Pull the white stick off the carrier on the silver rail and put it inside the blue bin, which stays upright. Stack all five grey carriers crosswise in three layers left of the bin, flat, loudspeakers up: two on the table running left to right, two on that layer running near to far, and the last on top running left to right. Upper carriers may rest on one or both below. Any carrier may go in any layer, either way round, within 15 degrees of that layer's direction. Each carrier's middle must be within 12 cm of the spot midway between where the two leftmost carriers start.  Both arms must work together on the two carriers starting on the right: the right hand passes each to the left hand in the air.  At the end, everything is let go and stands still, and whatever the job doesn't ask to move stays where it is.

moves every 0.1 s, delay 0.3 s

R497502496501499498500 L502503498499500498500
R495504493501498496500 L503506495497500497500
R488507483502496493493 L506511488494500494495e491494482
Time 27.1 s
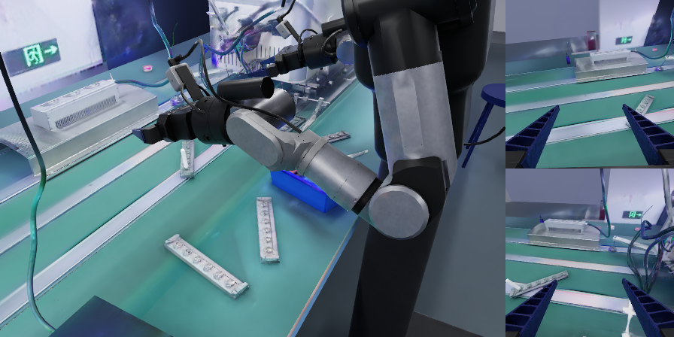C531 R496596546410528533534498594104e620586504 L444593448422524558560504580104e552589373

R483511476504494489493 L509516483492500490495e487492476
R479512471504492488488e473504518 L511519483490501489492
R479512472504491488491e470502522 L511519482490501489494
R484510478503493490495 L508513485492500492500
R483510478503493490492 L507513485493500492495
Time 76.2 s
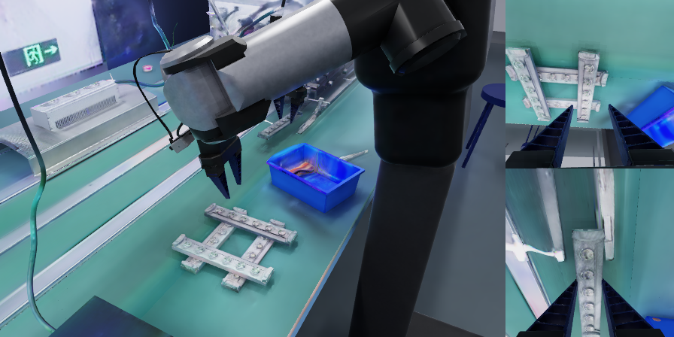C531 R523643555499600500582501443038e585547556 L486631440519598492536501593058e481550384

R491497479500500500490 L498491505500495502500
R490496474 L499492506500491501500
R486494464 L498490508500490501500
R492497479e491510493 L498493505500494501500
R491497479e491511492 L499496507501493501500
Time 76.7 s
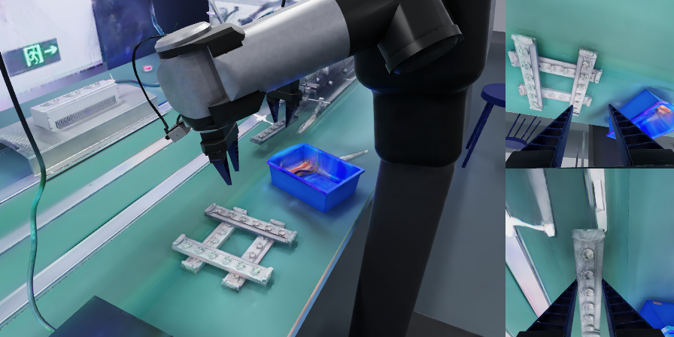C531 R517640542499600501581501441038e581549554 L486624443518598495521501598058e479546384

R489496472500501499490 L499498510501489501500
R487495468 L499498511501490501500e498496504
R488495471 L499500512501489500500e498497505
R488496469500501500490 L498500513500486501500
R490496475 L499501509500490500500
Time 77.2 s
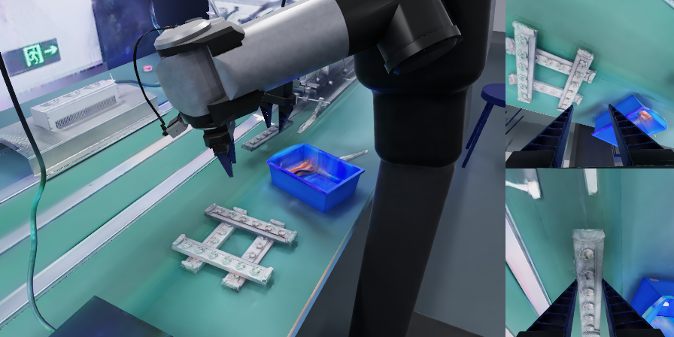C531 R511638528500600500581500441038e574553550 L485622447517599498504501600058e479546385

R491496478 L499500511501490500500
R490496475 L498501514501485501500
R488496470 L499501517501484500500
R490496474 L499501516501484500500
R491497477501501500490e487508486 L498501516501484500500
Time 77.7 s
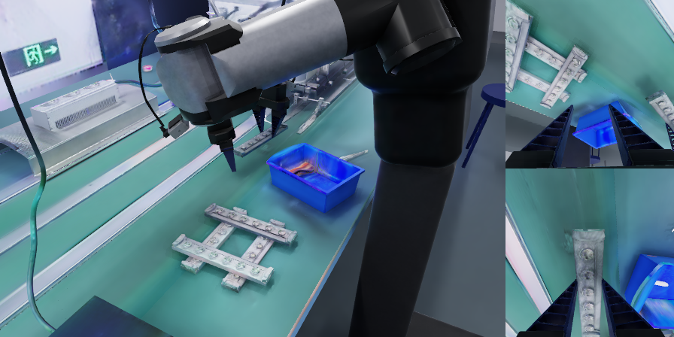C531 R506635514500600500580500440038e566555546 L484622453516599502482501598058e479546387

R491497479e488507486 L499501516501484499500
R492497480 L499501516501484499500
R492497484 L499500515501485500500
R493498485 L499500513501487500500
R494498486 L499500512501488499500
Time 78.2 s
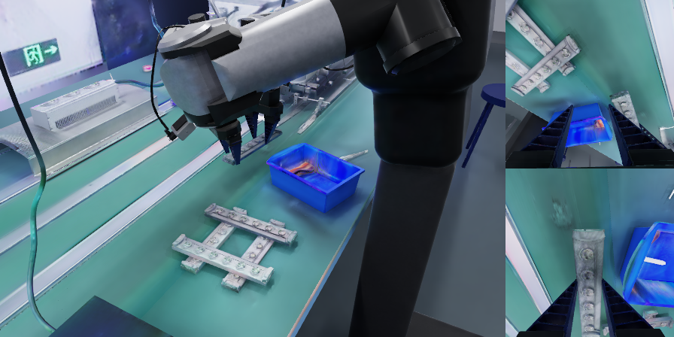C531 R501633501500600500579500439038e558557539 L484623462515599508453500588058e479548390

R495499487 L499501512501489499500
R495499488 L498501511501490499500
R496499490500501500490 L499500510501490499500
R496499492 L499500508501492499500
R498500495 L499500505501495500500e503507502
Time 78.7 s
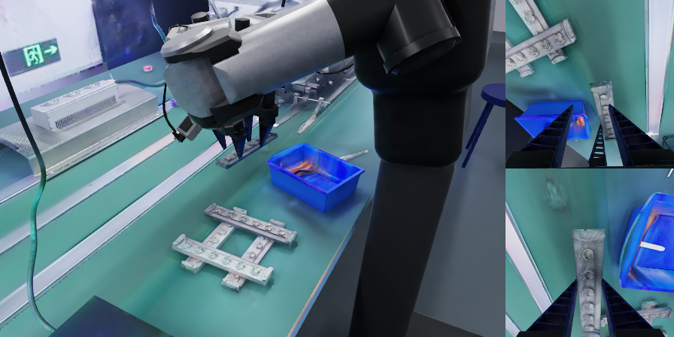C531 R498631494500600500579500439038e553558534 L484623468514598513434500575058e480550393

R498500495 L499500505500495500500e503507502
R498500494e494494498 L501500506500495499500
R498500495e494493499 L499500505501496499500
R498500496 L498500504501496500500
R498501496 L499500503500496500500
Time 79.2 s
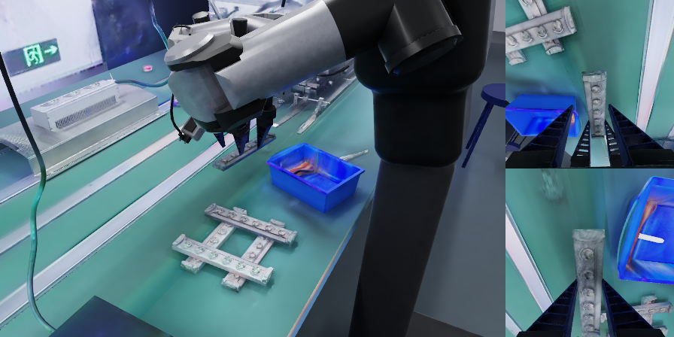C531 R496631490500600500579500438038e551558532 L484623471513598515425500566058e481552394

R498501496 L500500502
R500501499
hold
hold
L499507501
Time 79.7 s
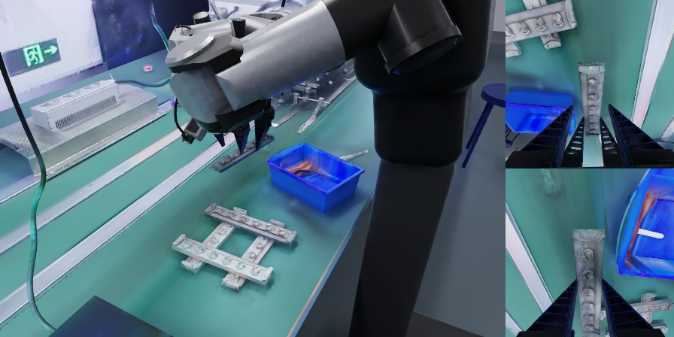C531 R495630488500600500579500438038e549556531 L484624473513598516422501562058e481553395

L499516501
L501517499
L501513498
L501509499
L501508499
L501507499
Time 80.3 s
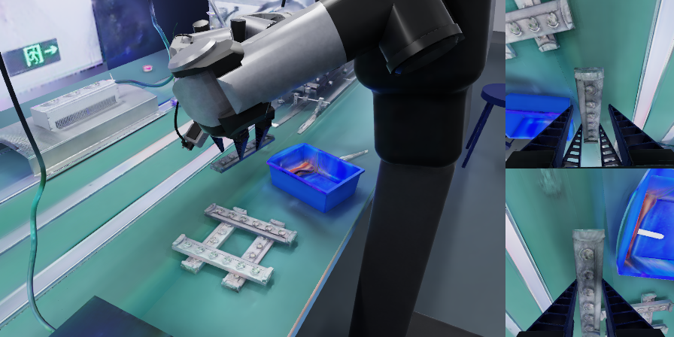C531 R495631488500600500579500438038e549556531 L483628473513598516421500562058e482555395

L501506499
L501505499500500500489
Re498495502 L501503499500500500489
Re498495502 L501502499500500500460
L501502499500500500460
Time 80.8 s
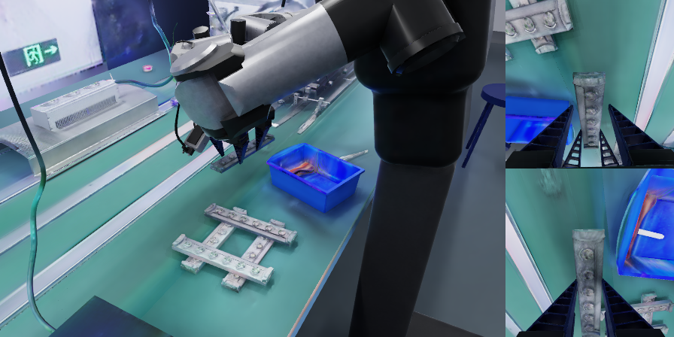C531 R495631488500600500579500438038e549556531 L483631473513598516421500562056e482556395

L500502499500500500462
L500502499500500500462
R500500499500500500522 L500502499500500500462
R500499499500500500522
R499499499500500500519
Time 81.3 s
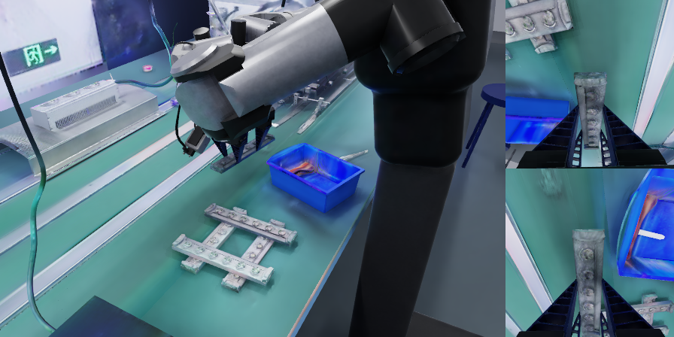C531 R495631488500600501579501438038e549555531 L483631473513598517421500562038e483556395

hold
R501497502 L497499497
R502493504 L494499493
R506486509 L489499486
R510480514 L485499482
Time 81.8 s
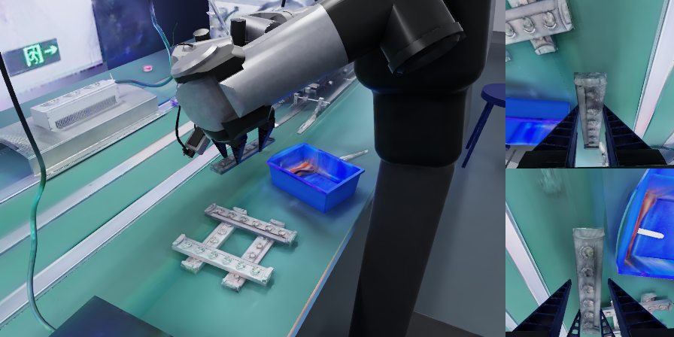C531 R495630488500600500579500438059e549554532 L483632473513598516422500562038e483556394

R514482519 L485498475
R516486523 L489497471500498500490
R516493521 L496498468500497500490
R513496517e514491516 L502499467501497500490e508500465
R511498514e512491514 L504499468501497499490e509500467
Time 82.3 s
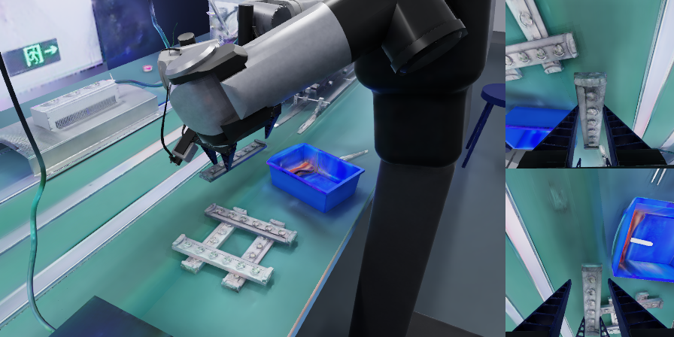C531 R500623494500600501579501438059e553551538 L477632463513598516421500562038e482554386

R509499514 L504500467500497499490
R509499512 L503500466500497500490
R509499512 L505501465500497500490
R505499508 L503500479
R504500507 L503503479500498500490
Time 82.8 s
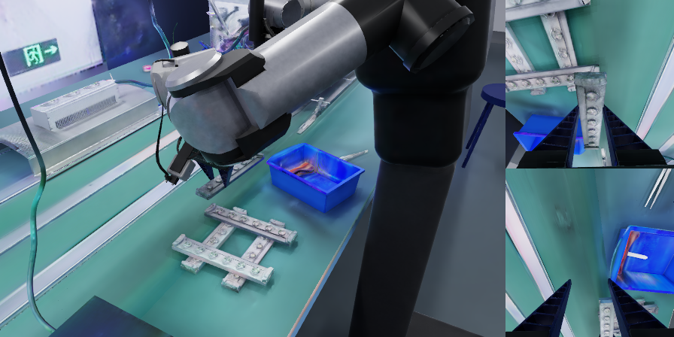C531 R506621503500600501579501438059e560548545 L477632445512598517418500557038e486552370

R506499508 L503504473501497500490
R507499511 L504508464500497500490
R504499506 L503504479
R504499506 L503505479500498500490
R504499507 L503506473501497500490
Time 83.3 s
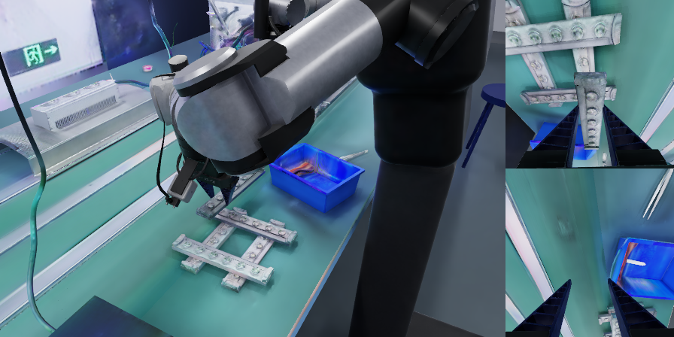C531 R509621507500600501579501438059e564546549 L479634430511598518415500553038e491547357

R505499509 L504509463499497499490
R503499505 L503505478e511496487
R504499506 L502509480500498500490e511498488
R505499509 L502514476501497500490
R504499508 L503512476
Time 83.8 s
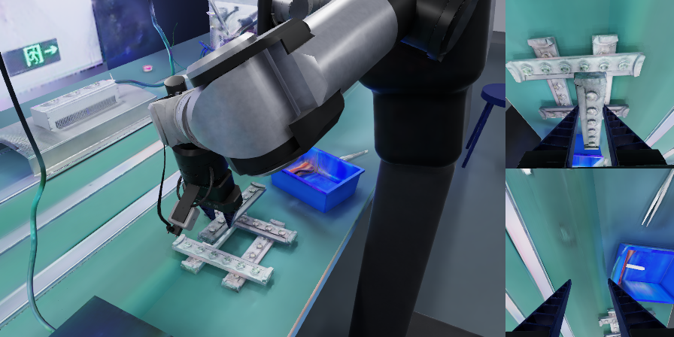C531 R511620511500600501579501438059e567545551 L480637416511598518413501550038e496541347

R504499507 L501511489
R505499508 L500513496
R505499509 L501511498
R504499508 L501507499
R504499507 L500503501500499500521
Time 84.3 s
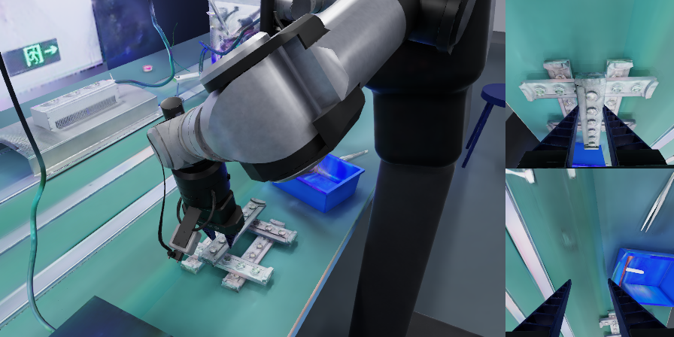C531 R513620515500600501579501438059e570544552 L481643408510598518412500548038e500540343

R503499506 L500501501500499500521
R502499503 L501500501500500500517
hold
L501493501
L501486500
